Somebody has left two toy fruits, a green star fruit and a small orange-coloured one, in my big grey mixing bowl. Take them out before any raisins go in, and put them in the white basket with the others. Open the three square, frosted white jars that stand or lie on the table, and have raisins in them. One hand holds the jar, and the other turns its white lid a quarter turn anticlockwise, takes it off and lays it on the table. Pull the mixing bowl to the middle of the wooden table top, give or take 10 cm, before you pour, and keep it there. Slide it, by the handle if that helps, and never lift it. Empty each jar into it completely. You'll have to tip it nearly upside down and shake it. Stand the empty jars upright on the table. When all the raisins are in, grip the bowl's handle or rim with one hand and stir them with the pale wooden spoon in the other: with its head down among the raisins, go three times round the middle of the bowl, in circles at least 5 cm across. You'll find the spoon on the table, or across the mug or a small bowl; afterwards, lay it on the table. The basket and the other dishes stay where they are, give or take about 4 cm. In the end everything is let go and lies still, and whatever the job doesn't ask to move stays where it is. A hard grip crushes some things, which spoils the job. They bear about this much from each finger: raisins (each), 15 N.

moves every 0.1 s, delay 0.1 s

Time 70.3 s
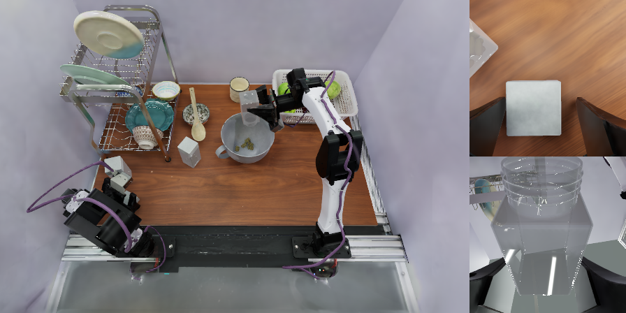C561 R510664390403519484516495401056 L403737333536569563587500451079

R503479491498497505490
R503489492493497504490
R502495495490497504490
R502497496490497504490
R502496495490498504490
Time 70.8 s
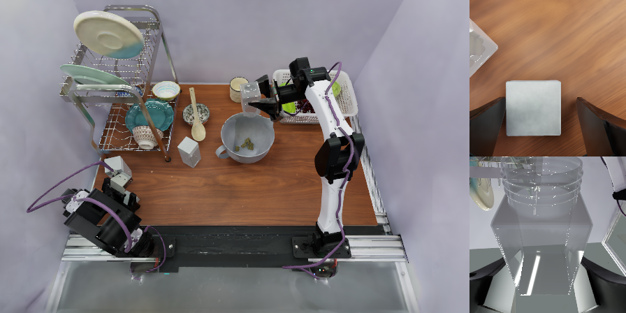C561 R510655389403519484518509402056 L403737333536569563587499451079

R502494494490498504490
R502495494490498504490
R502495494490498504490
R502499495489498504490
R502503497488498504490
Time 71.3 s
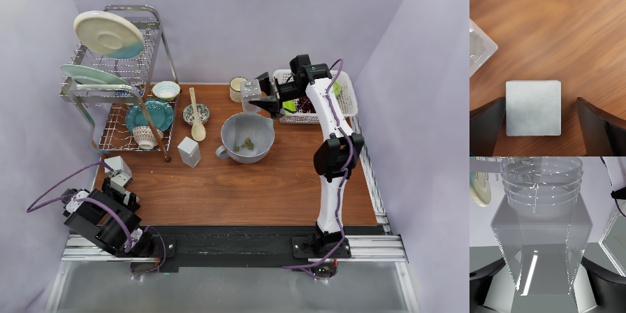C561 R510652388403519484518512402056 L403737333536569563587499451079

R502504497488498504490
R501503498488499504490
R502502497489499503490
R502500496490499503490
R502498496493499502490
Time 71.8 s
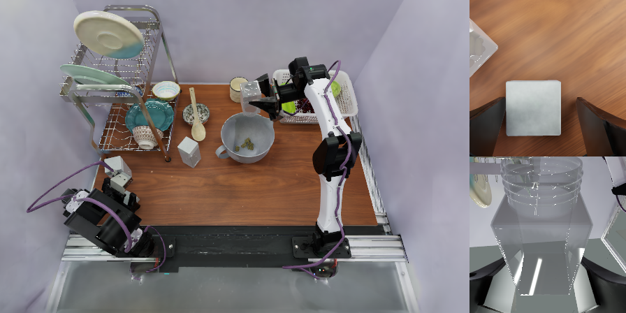C561 R510653388403516482519507402056 L403737333536569563587499451079

R501499498495500501490
hold
hold
hold
hold
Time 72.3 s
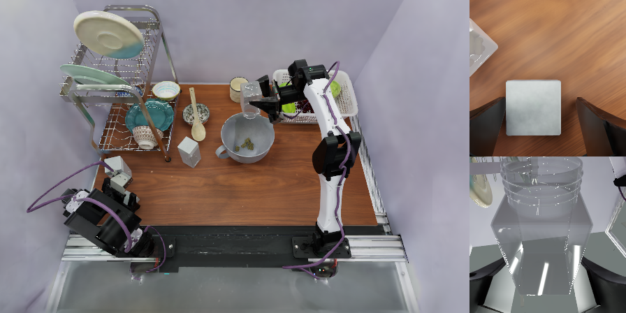C561 R510653388403513481520502402056 L403737333536569563587499451079

hold
R501498499
R501497499
R501496498
R501496498
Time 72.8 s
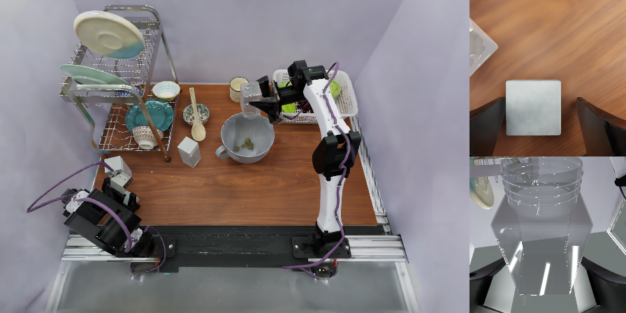C561 R510654388403513481520500402056 L403737333536569563587499451079

R491502493509499497490 L498488501
R482509488517499494490 L496476502
R473516485523498491490 L495464503
R466519486529498489490 L498459502499501500500
R463521489531497489490 L506460499497501498500
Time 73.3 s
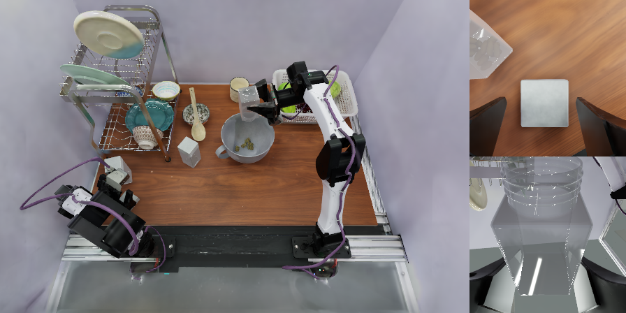C561 R507655384403518481521511403056 L400730335533569564587504451079

R465527493531499489490 L511462497495500496500
R467530496531500488490 L515463498494500496500
R469529496532500488490 L515463499493500496500
R468526495535499489490 L517463500493499496500
R469525494536499490490 L517464501493499497500
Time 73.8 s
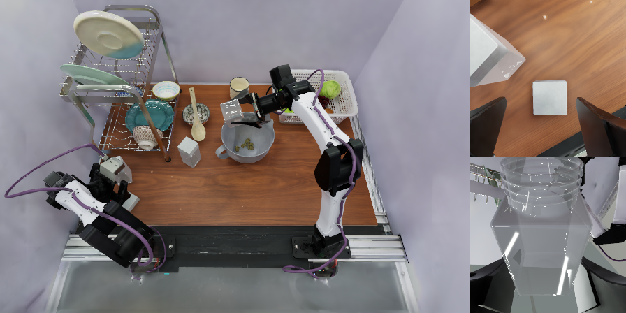C561 R495663377407533484528537411056 L401715337532571563587505450079

R469526494536499490490 L518465502493498497500
R470526495536499490490 L518465503494498497500
R470525497537500490490 L518466503494497497500
R470525498537500490490 L518466504494497498500
R470525498537500491490 L519467504494497498500
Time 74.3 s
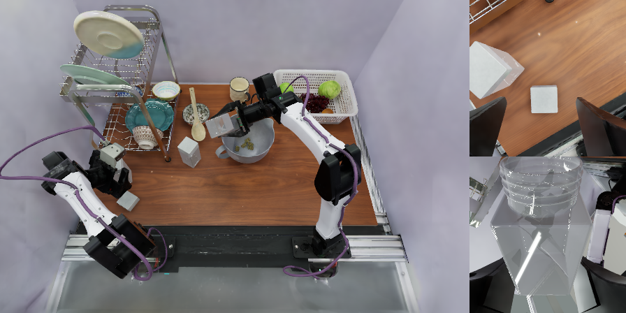C561 R485671370412546492538560429056 L407701340533574559586503449079

R470523499538500491490 L519467505494496499500
R470523500538500492490 L519469505494496499500
R470521502538501492490 L519469505495496499500
R471520503539501493490 L519470506495495499500
R471519504539501493490 L519470506495495499500
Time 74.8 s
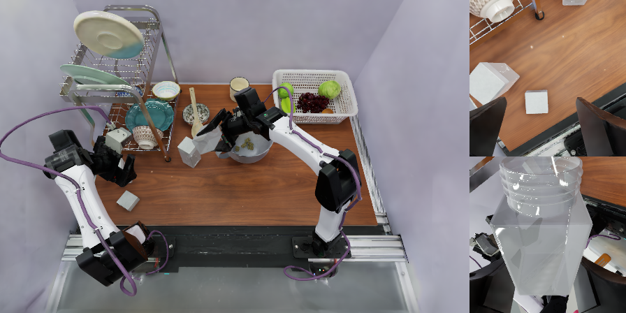C561 R474681362417555504548575454056 L415688343533576556585502448079

R471518504539501493490 L521472507495495499500
R470516505539502494490 L520473507494495499500
R470515506540502494490 L521474507495495499500
R470514506540502495490 L520474508495494500500
R470512508540503495490 L521475508496494500500
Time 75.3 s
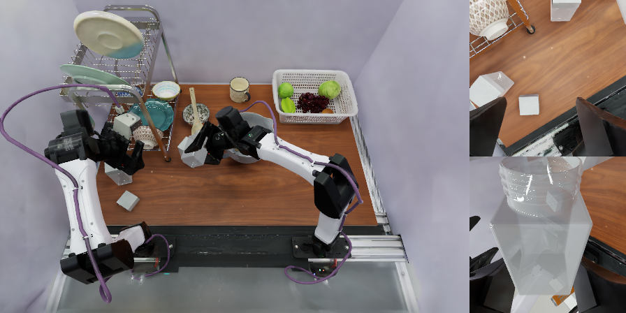C561 R465691355421559518557581485056 L424676346533578554585500448079

R470511509540503496490 L522475508496494501500
R469512511540504496490 L522476509496494501500
R469514512539504496490 L522477509496494501500
R468518513538505495490 L523478509496493501500
R468524513537505494490 L523479509497493501500
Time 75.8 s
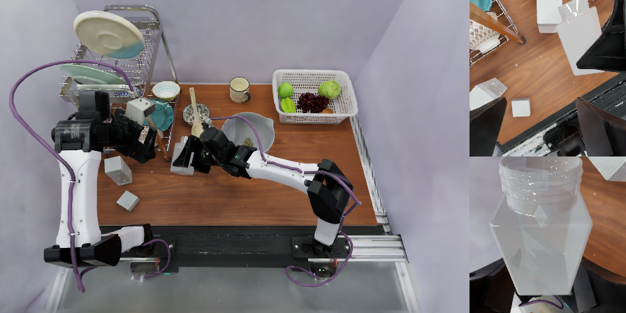C561 R455695350422552535560578518056 L435666350533579551585499448079

R469528514537506493490 L525481509497493501500
R470527514537506494490 L525482510498493501500
R470524515538506495490 L525485511498494501500
R470521516538507496490 L524487512498494502500
R471519517538507496490 L523492514498494502500
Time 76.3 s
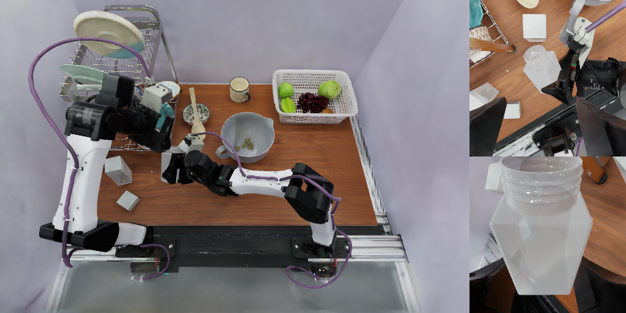C561 R444706348424543549564562545056 L447658353532581549586497449079

R472518517537507496490 L524495515499495502500
R472516519537508497490 L525506519499495502500
R471511520537508498490 L527513524499496502500
R476499519529508501490 L519511522500496502500
R476494521530507503490 L515515526502497501500
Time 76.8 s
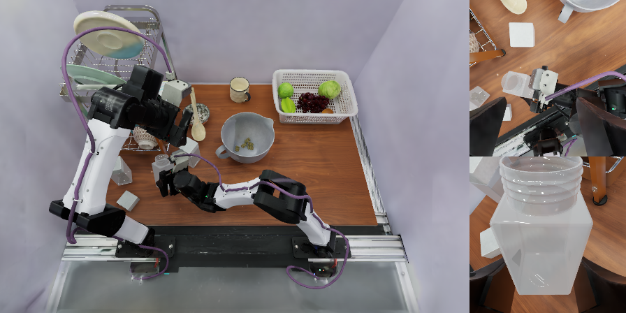C561 R435720348426530561568536564056 L458660356530585544586496450079

R475492523531507504490 L512518528504497501500
R470498528534507504490 L510525529504499501500
R471510527534508501490 L510529531504500501500
R479512524530508500490 L509530533505500500500
R486507521527508501490 L507530534505500500500
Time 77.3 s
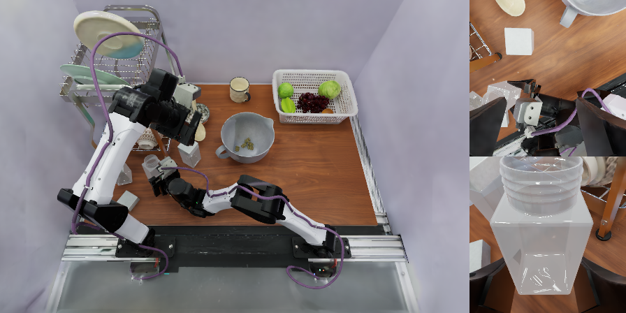C561 R425726355426511566567514573056 L461669362527587541587496451079

R494500515520507503490 L505531534505501500500
R497497511514507505490 L503531534506502500500
R500500508509507505490 L499533534506502501500
R500505506506507505490 L499534534506502501500
R501505506505507505490 L499533533505503500500
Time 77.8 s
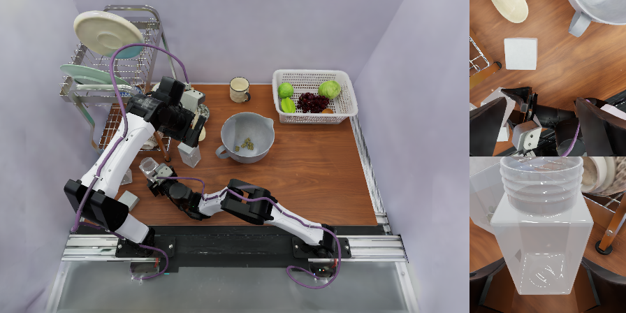C561 R422730358426501567567500574056 L461683368526588540587497452079

R502504506504507504490 L500532532505503500500
R502501505503507504490 L500523527505503500500
R502497505503506504490 L501519524505503499500
R502496505503506504490 L501516522505503499500
R502497505503506504490 L500517520505503499500
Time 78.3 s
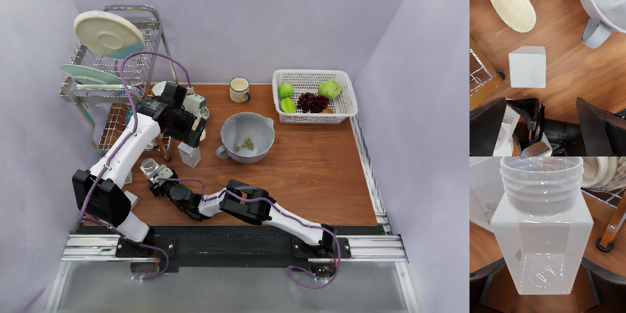C561 R422732358427500568568500573056 L460693374525588540587498451079

R502498504503506504490 L500515517504503500500
R502500502502504502490 L500514516504503500500
R502502500 L500511515504503500500
L499512515503502500500
L499513514502502500500
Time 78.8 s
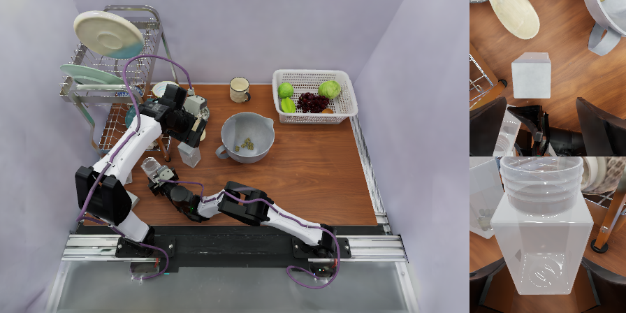C561 R422732359430496572572500570056 L460697377525587541587499450079

L499513514502502500500
L499514513502502500500
L499511511503502500500
L499508510503502499500
L499506510503502499500
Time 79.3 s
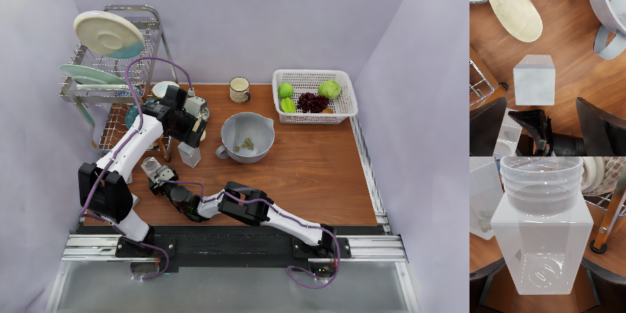C561 R423731359431495572572500569056 L460700378525588541587499450079

L500504509503502499500
L500503509503502500500
R499501500500500500528 L500504508502502500500
R499500500500500500528 L500503507
R499501500500500500527 L500503505
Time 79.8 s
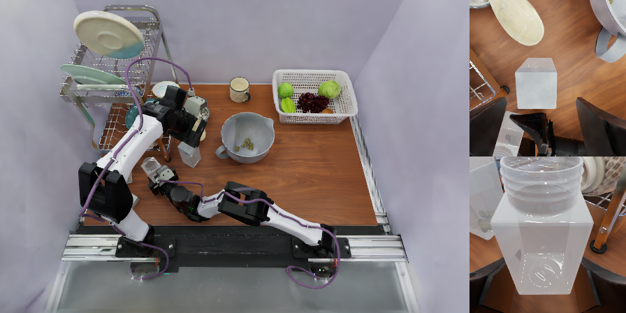C561 R423731359431495572572500569069 L460701380526587542586499449079

L500502502
hold
hold
R500502500
R501503500
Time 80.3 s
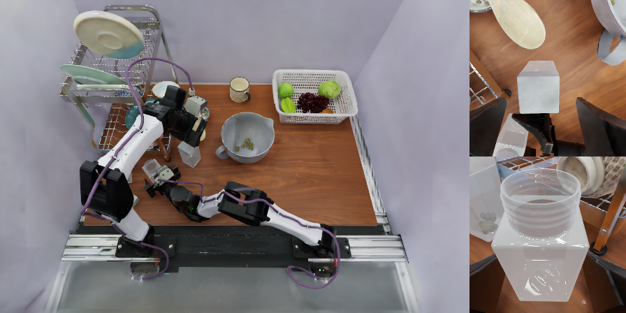C561 R422731359431495572572501569083 L460702381526587542586499448079

R501503500
R501503500
R501503500
R501503499
R501502500
R501502500
hold
R501502499
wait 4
R501489498 L497512498
R501477497 L495523497
R502465496 L494529497
R501450495 L495523501503499499500
R501442494501499503500 L499512507506500498500
R501442494501499505500 L500507509507501498500
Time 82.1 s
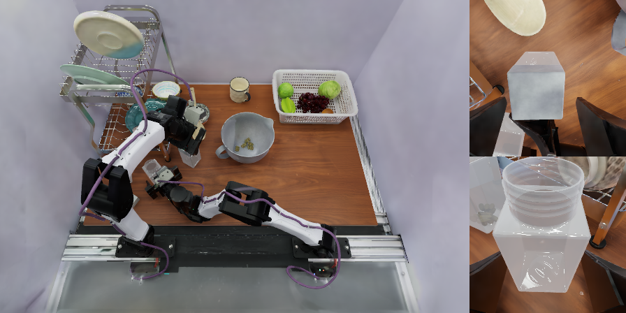C561 R423730358430498571572498570083 L457713377524590537586498449079

R507457489501498504500 L501500509507501498500
R512473485501497502500 L501495509506501498500
R517480481501496501500 L501492508506501498500
R517473481502496504500 L501492507505501499500
R515463482503495507500 L501492505505501499500
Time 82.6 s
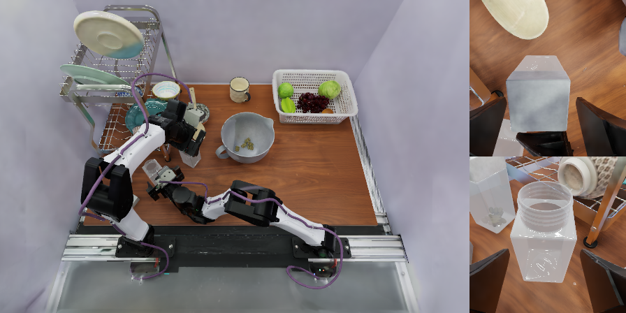C561 R428726354429500570570497571083 L457715378525589539586498450079

R514455483504495509500 L501492504504501499500
R521452481505493508500 L501493504504501499460
R528453478505492507500 L500494503503501499460
R533453476506491506500 L500497502502500500460
R524454481506492508500 L500500500500500500460
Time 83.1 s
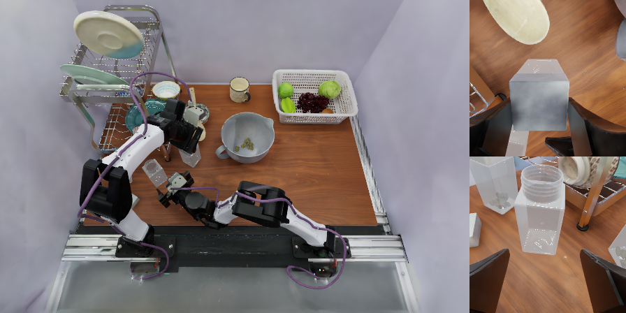C561 R439723347425501566565495575083 L457714379526587542586499449056

R525454485506491507500 L500500500500500500460
R528456488507489505500 L500499500500500500460
R537459489507488503500 L500499500
R528458492507489504500 L500499500
R529457502507489504500 L500499500
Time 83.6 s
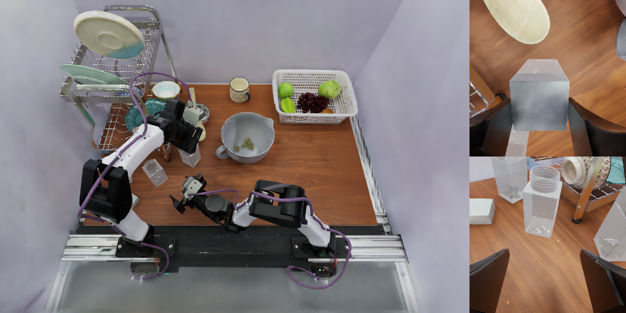C561 R451717340417500556556490582083 L457714379526587542586499449056

R530459506508487502500 L500499500
R538462508508485500500
R530465506507487500500
R527469506507485498500
R526476508506483495500
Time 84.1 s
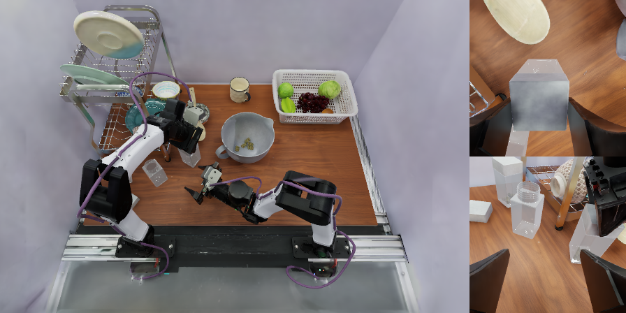C561 R464705345412496546547485587083 L457714379526587542586499449056

R531482512506481492500
R529484514505482492500 L501485502500502500490
R521488507504483493500 L502470504500504501490
R510496496502485493500 L503467504500504501490
R507498496501486494500 L505468497500511500490
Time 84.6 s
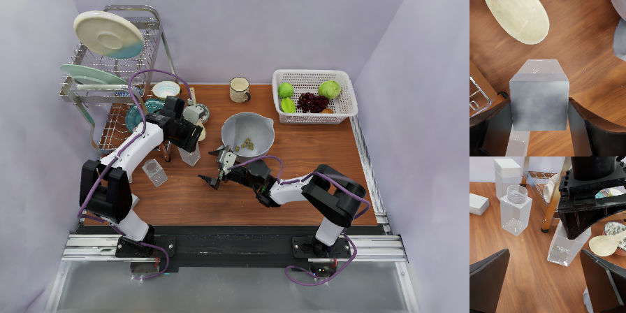C561 R475698353405498533532477592083 L458709381527586543585500447056

R507494500501488495500 L504480483498518501490
R509487507502489497500 L506481474499524501490
R509480511503489498500 L509473474502527500490
R508477512503488499500 L512466478507529498490
R509478514503486498500 L514465481509529496490
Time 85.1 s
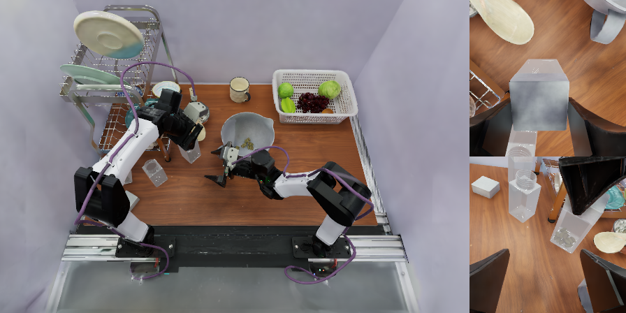C561 R478701355402506521519476595083 L459700376535585539572502431056

R509481514502484497500 L514468480509529496490
R508483515502483496500 L514471480510529495490
R505490515500480495500 L513474481510527495490
R502498514498479494500 L511477483509524495490
R501506512495480493500 L509483485507520496490
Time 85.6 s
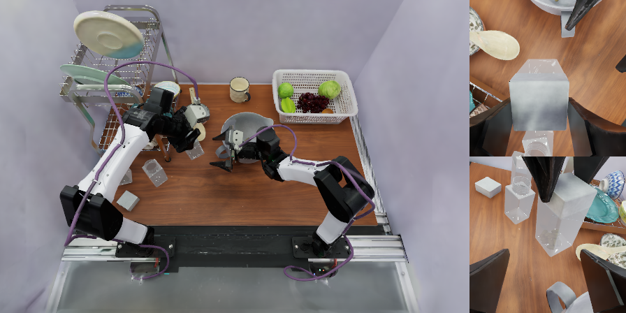C561 R480693364400507506504472596083 L463688370551578537548511413056

R502509506495483494500 L508490488504515497490
R502507501495485495500 L507493489503513498490
R501504500495487496500 L506495490502511498490
R500503502496489497500 L505495490502510498490
R500502504496490497500 L505495490501509497490
